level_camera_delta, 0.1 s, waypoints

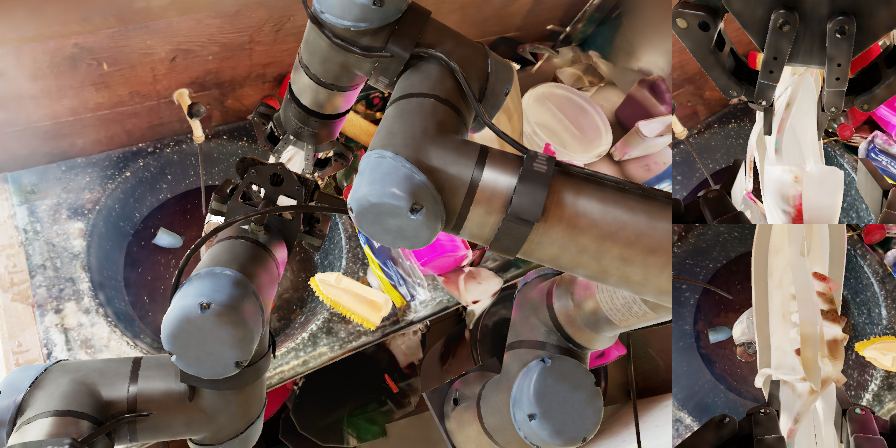R 52 552 385, -9 99 6, 93 10 -34, 34. L 43 554 341, 20 58 79, 96 3 -27, 77. Camera 982, 18 86 47, 98 -21 0

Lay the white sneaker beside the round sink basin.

R500500500500499500466 L501503506500500500501
